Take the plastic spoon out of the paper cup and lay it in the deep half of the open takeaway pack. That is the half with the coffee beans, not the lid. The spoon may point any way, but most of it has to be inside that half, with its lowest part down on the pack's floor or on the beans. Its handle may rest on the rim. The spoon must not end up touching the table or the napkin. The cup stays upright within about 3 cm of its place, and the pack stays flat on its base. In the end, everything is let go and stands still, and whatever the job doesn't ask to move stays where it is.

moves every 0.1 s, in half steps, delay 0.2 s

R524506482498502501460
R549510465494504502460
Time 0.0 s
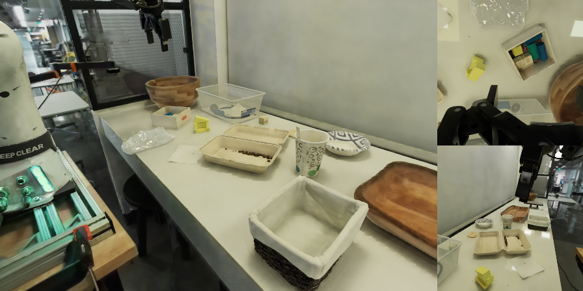C526 R452512471493596529434474570088e384417362

R549510465494504502460
R561512455492504503461
R566512452491504504470
R576512445489504505479
R561508458491500504489
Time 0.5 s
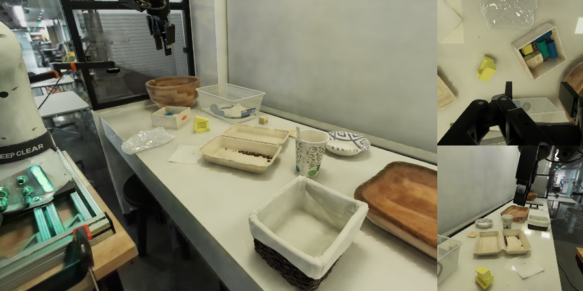C526 R460514465494596527438475574047e385416364

R563508457491500504500
R566510455491500504500
R576510445488502504500
R561508455491500504500
R564508456491500504500
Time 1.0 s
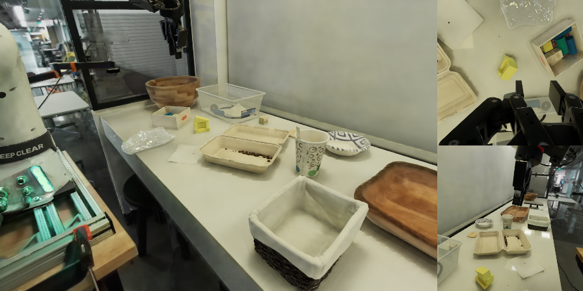C526 R471517456493597524442477578036e389416367

R568510453489500505500
R576512445487502507500
R563508457489500505500
R566510455491500504500
R569512452489502505500
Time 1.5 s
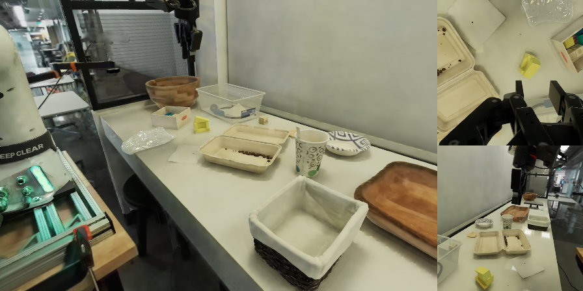C526 R483520448491598520446479581036e395416370

R578514444489502505500
R563510454491500504500
R565510453489500505500
R566512452489500505500
R576512445487502507500
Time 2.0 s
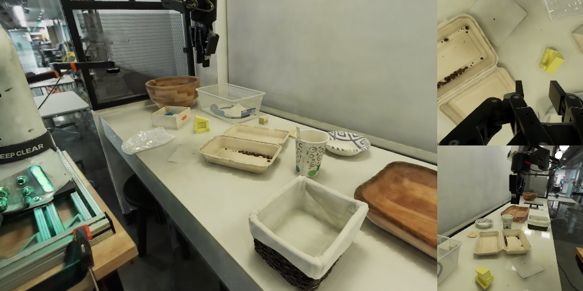C526 R494523440490598516449481584036e402417374

R564510456490500507500
R568512453490502507500
R571514451489502505500
R578516444489502505500
R561510455491500504500
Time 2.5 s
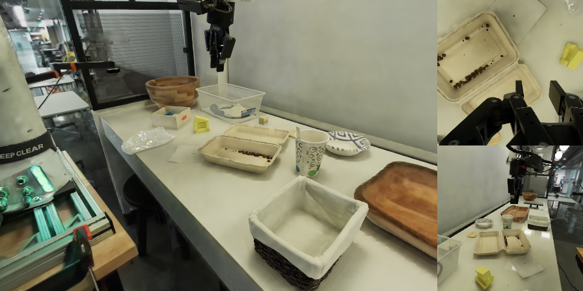C526 R506526431489599512453484587036e409419379

R565512453490500507500
R568514451490500507500
R578516444489502508500
R563512454490500507500
R566514455490502507500
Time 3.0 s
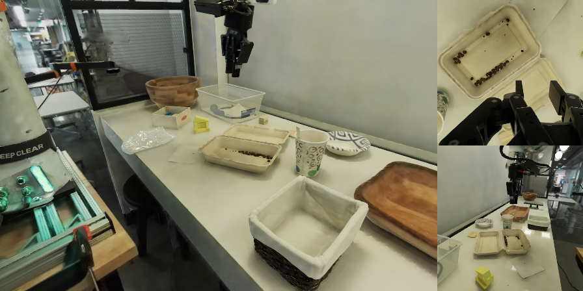C526 R517529423487599508457487589036e418422383

R569516452490502507500
R577518446490502507500
R563514457492500506500
R566516455492500506500
R568518453492502506500
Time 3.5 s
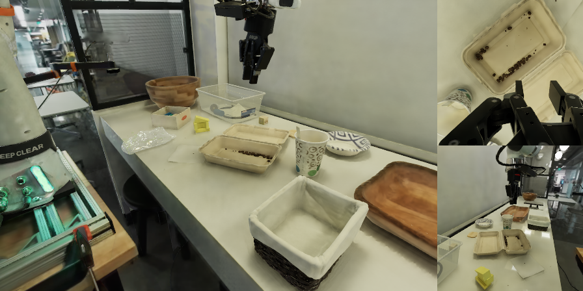C526 R529533414485599504461490592036e427427386

R576520448490504507500
R561516458493502507500
R565520457493502507500
R567522456493502507500
R575526450493504507500
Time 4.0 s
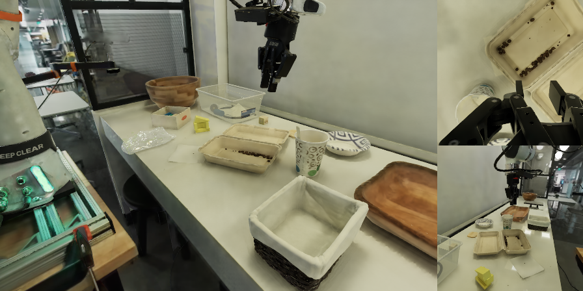C526 R539537405483599500465494594036e437434388

R562520463495502506500
R563526461495502506500
R563528461495502506500
R565530460496502508500
R559526465496502508500
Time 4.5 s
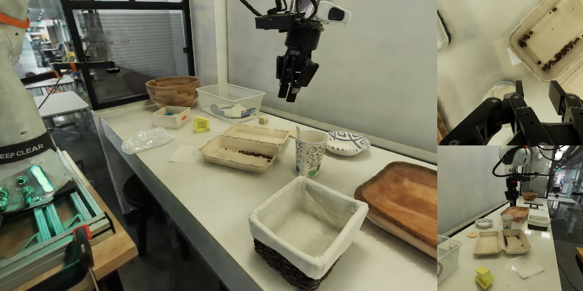C526 R549542396481598495469498595036e447443389

R549530472497502507500
R539530479
R529528486
R523522488
R517516490501498504500
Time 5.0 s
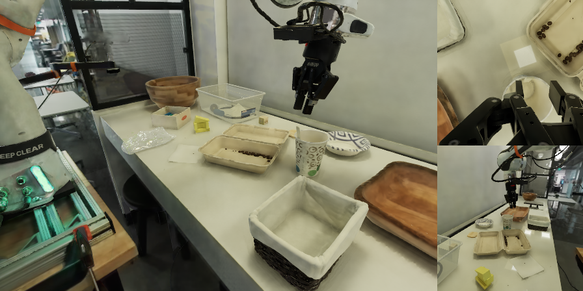C526 R557549390479597493471501596036e455453389

R514512492
R513510493
R513510493502500503500
R511510492
R510508493
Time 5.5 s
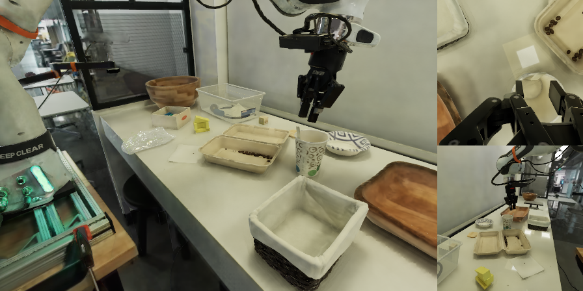C526 R559552388478597492472502596036e458457388

R508504497
R504500499
R502496503
R501494502
R501494502
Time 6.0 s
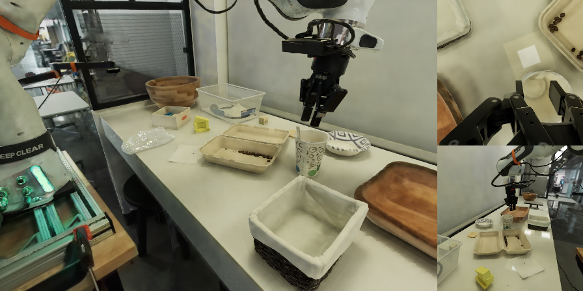C526 R561554387478597492472502596036e459459388

R501494502
hold
hold
hold
hold
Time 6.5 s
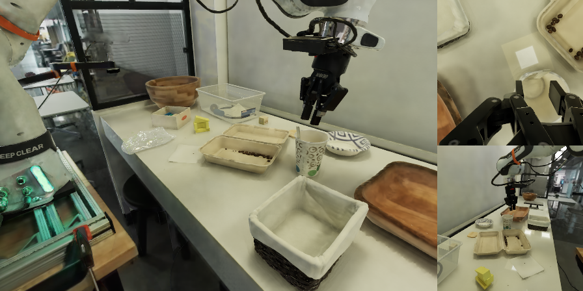C526 R561553388477597493472500596036e459460388

hold
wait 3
R483512510497498500500
R468526521
R461544521
R459556518
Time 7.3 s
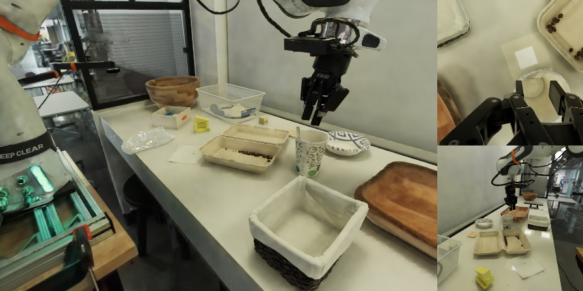C526 R560554388476597493471500596036e460460388

R466548507
R471538501
R479518498499500496464
R484504499499500496464
R487496502499500496468
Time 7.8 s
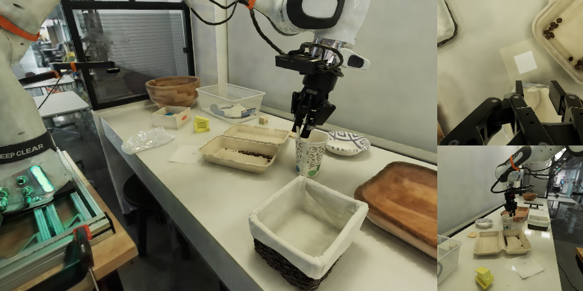C526 R556564390475596492470500595032e459460390

R490492503501500494477
R490494503501500494486
R490494503499500496490
R487498502499500496490
R483504500499500498490
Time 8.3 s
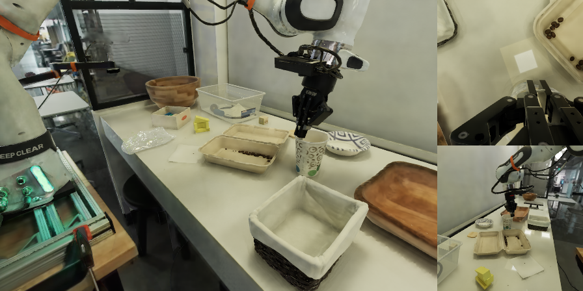C526 R556563390477597492470500595010e458459390

R484510495
R486512491
R493510490
R500504493
R507478500
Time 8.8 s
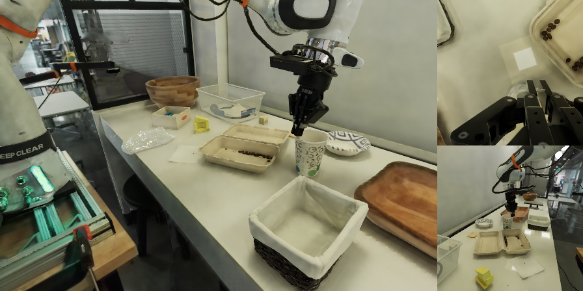C526 R554563391478597493470500595010e456456391

R515452504
R514414509498506494490
R508384514497512492490
R493364517495522484490
R478358521495530476490
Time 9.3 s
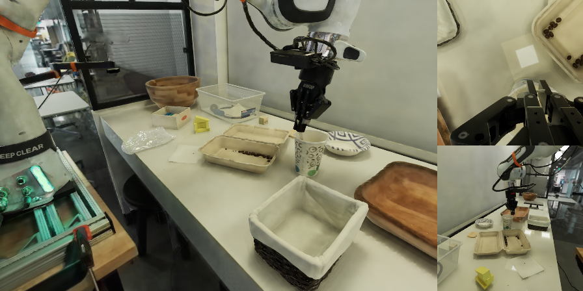C526 R556556391482598492471502596010e453451390

R466372522496532474490
R462390520496530474490
R468432514497522482490
R476468508500514490490
R488494501499508496490
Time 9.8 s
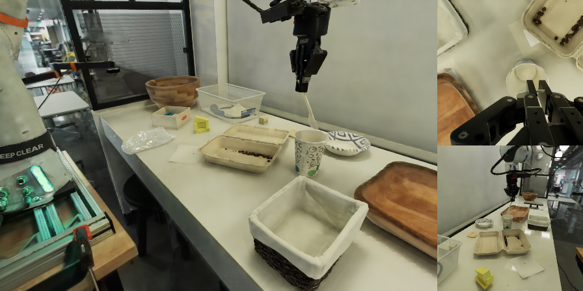C526 R554532394496599490487509599010e442439390

R498506497499506498490
R503506498
R506502501
R508498501
R507498500
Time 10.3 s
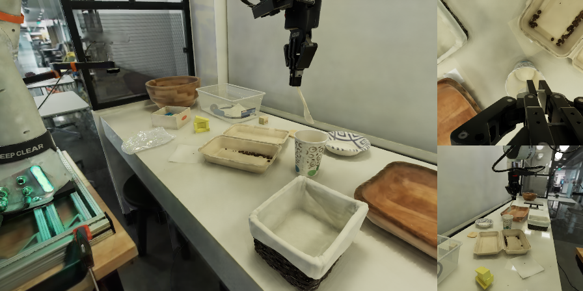C526 R552531394497600491490509599010e438435389

R507498500
R507498500
R506498501
R506498501
R506500501
hold
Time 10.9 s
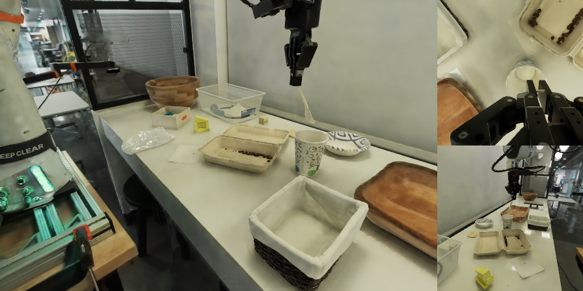C526 R552531394498600491491509599010e438435389

hold
hold
hold
hold
hold
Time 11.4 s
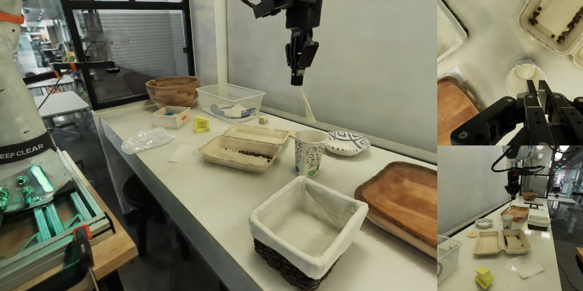C526 R553531395498600490491509599010e438435389

R497498500
R497498500
R494498499
R494498499
R496498501
R496498501
R496498501
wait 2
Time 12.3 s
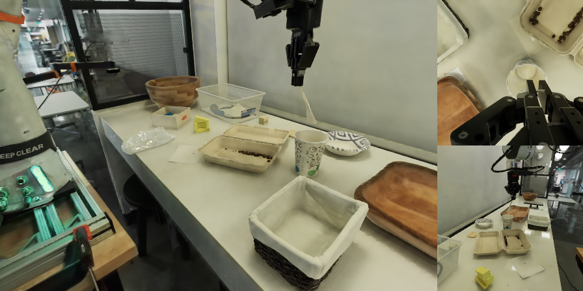C526 R553531394497599490491510599010e438435390

hold
R474502512500506493490
R449504522499512486490
R426510534499516478490
R406514541500516473490
R401514540502516472490
R393518540502516472490
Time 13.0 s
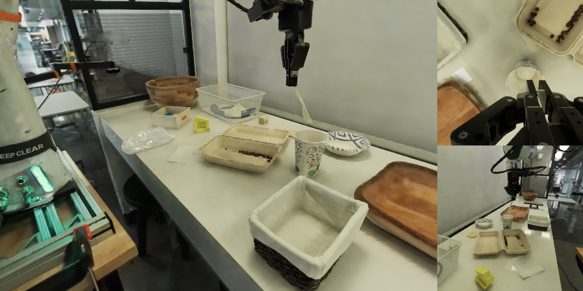C526 R548532398503599487499513599010e432431389

R391522540504518472490
R392524542504518472490
R393528543506516471490
R394530545505516469490
R395532546506516471490
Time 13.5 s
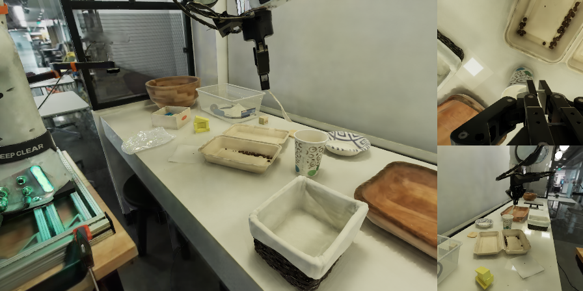C526 R533536405517597482513516598010e418423384

R398538550508516470490
R400540553509516471490
R403542553509516471490
R407548553508516474490
R412554552508516474490
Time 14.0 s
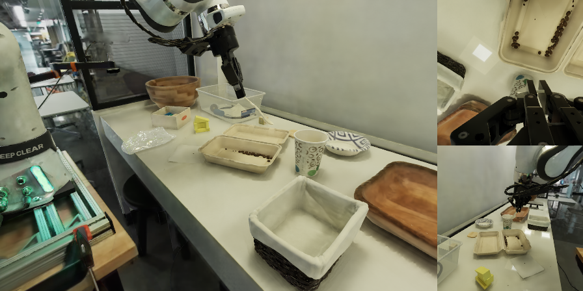C526 R518543412533592477528514595010e410419379

R416558551508516474490
R422566549507516475490
R428574550507516475490
R434582548505516476490
R442592542503514480490
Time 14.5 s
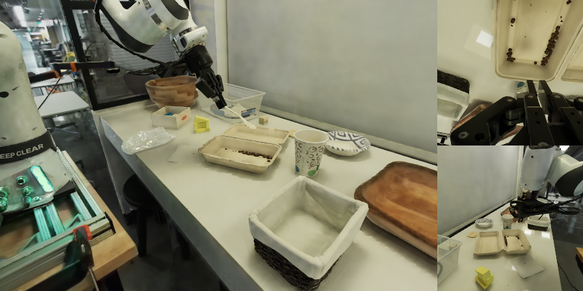C526 R505552419546584472542507591010e409419382

R449598535501514484490
R457594529501512487490
R468596524499508491490
R478596521498504494490
R485586516
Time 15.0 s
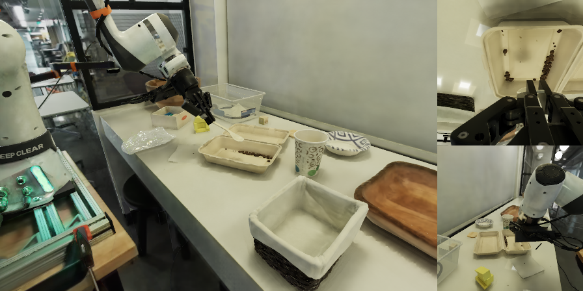C526 R497567424553579468551500586010e414423393

R489576513
R489552513501498502522
R491534514501498502522
R488520514502496503521
R485514513502496503512
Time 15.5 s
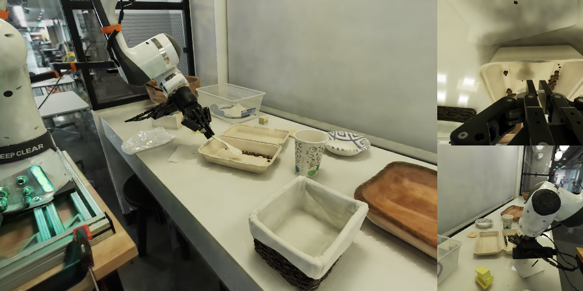C526 R497577425555576466553501585020e419428402

R482514513504496505500
R481514511504496505500
R483514510504496505500
R486512505
R488508501
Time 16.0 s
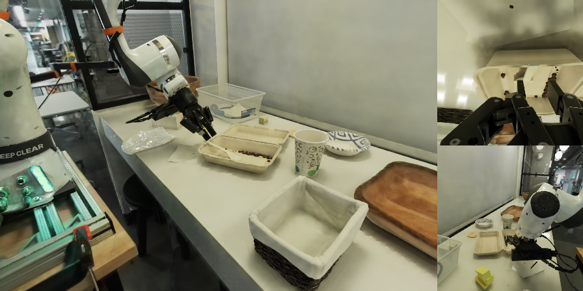C526 R496578426555577467551500586032e419429403

R493504497
R496500498
hold
R496472501500500500540
R491446501500500500540
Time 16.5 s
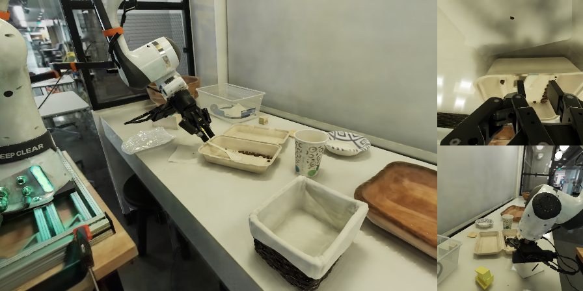C526 R495580427554578468551500586032e419429403

R488406504500500500540
R481372504498500501540
R479360498496500501535
R477364492496500501526
R477402485494500502518
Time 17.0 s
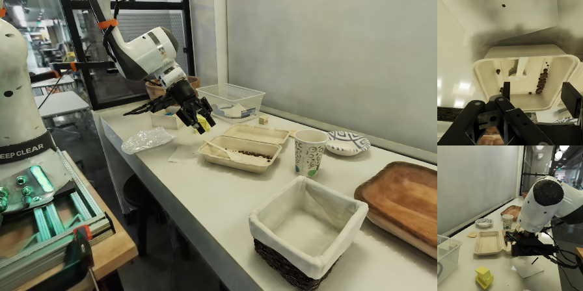C526 R495568430554578470551498586070e414425396

R479442481494500502509
R483472480492500503500
R485486483492502503500
R489490485492502503500
R493488487491502501500
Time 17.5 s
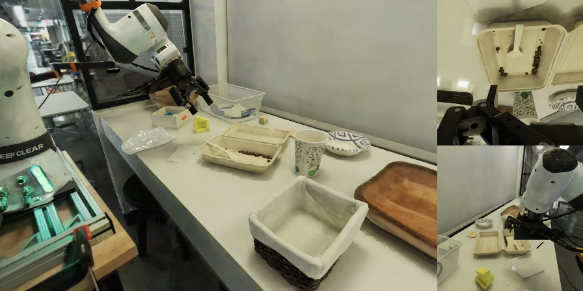C526 R493557430555578471550497586088e407419386

R494488492494500502500
R496490495
R498494497
R499496498
hold
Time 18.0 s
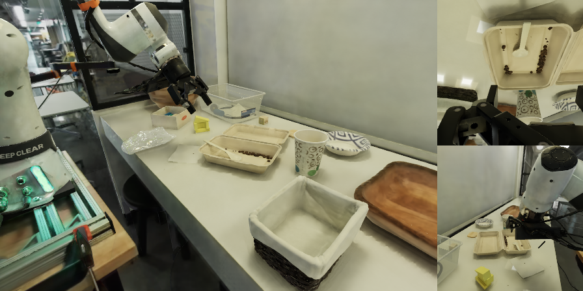C526 R492556428554578468551500586088e406419385

hold
hold
hold
hold
hold
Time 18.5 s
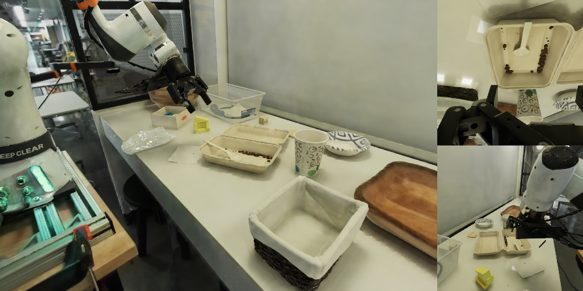C526 R492555428554578468551500586088e406419385

hold
hold
hold
hold
hold
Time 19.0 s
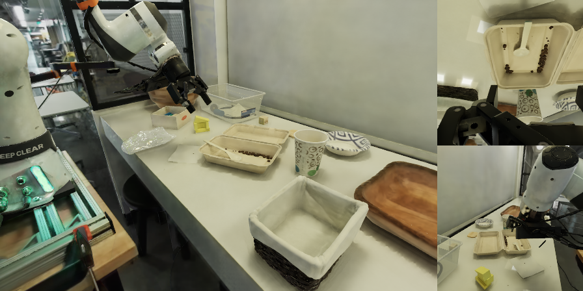C526 R492555428554578468551500586088e406419385

hold
hold
hold
hold
hold
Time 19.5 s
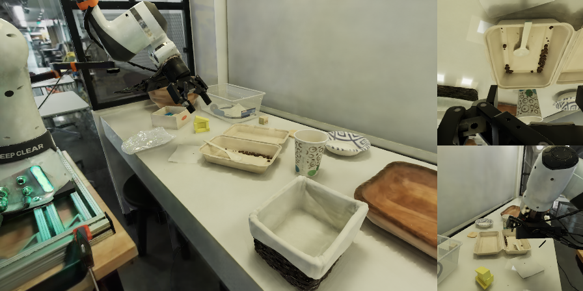C526 R492555428554578468551500586088e406419385

done
